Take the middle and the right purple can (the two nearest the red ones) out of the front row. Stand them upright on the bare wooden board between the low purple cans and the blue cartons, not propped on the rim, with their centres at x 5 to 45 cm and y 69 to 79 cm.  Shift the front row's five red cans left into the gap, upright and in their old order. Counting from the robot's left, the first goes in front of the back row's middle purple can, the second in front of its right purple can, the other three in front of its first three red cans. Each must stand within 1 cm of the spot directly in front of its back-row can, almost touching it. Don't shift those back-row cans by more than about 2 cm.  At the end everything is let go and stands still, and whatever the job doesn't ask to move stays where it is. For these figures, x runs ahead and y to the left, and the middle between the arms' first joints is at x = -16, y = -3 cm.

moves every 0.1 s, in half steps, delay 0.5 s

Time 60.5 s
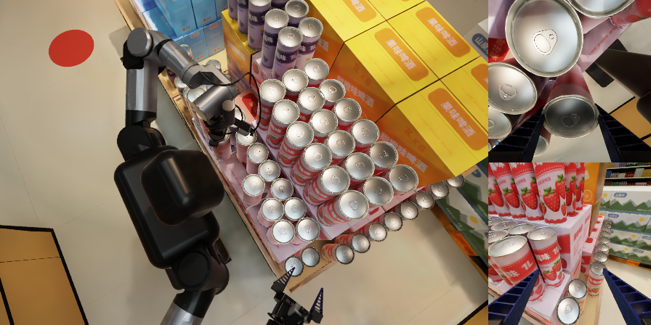C573 R550730226556525579582500443104e449684167 L474735350500600500473500404077e427664389

L496508509e489494498
L500508504
L499508502
L497506501
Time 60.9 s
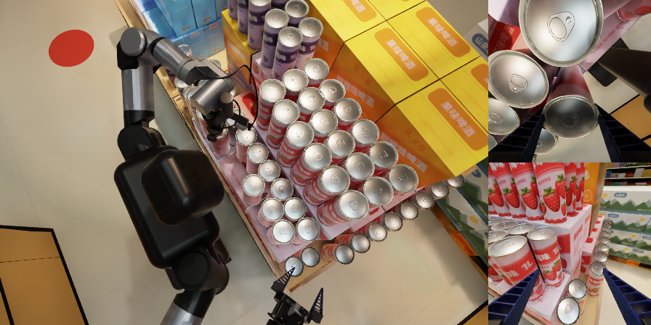C573 R550730226556525579582500443104e449684167 L472736355500600500473500404077e422664390

L496506500
L498504499500500500514
L498504499500500500514
L498504499502500501510
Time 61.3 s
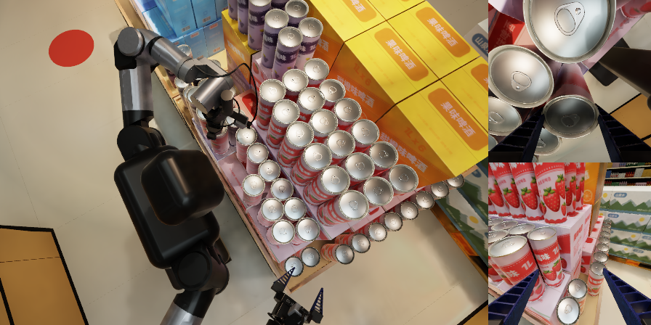C573 R550730226556525579582500443104e449684167 L472737356501600500473500404077e421664390

L498504499
L496504500
hold
L500490500
